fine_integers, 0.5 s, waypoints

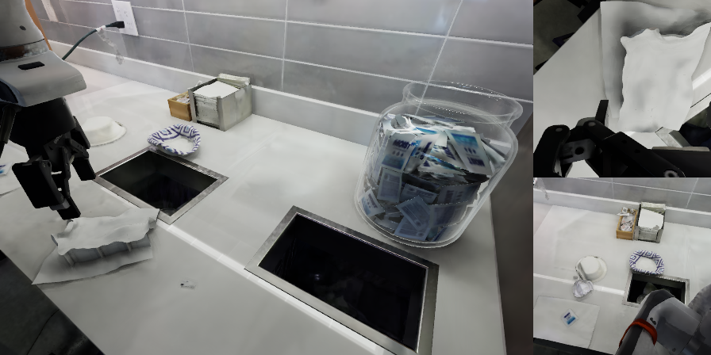R 322 -165 120, 1 -2 -100, 63 77 -1, 88. Camera 233 -568 395, 66 45 -60, 57 -82 2
32162,-16471,11988,10492,29435,-216,8814

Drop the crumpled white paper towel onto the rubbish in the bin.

32693,-18207,10378,12154,29049,-54,8814
